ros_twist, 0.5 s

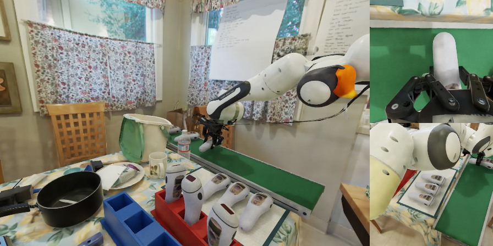R 716 -437 71, 27 -10 -96, 88 -38 29, 51. Camera 456 521 471, 39 -88 -27, -91 -41 4

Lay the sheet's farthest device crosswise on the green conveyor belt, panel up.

twist: {linear: {x: 0.000, y: 0.000, z: 0.000}, angular: {x: 0.00, y: 0.00, z: 0.00}}
gripper: {position: 0.010}
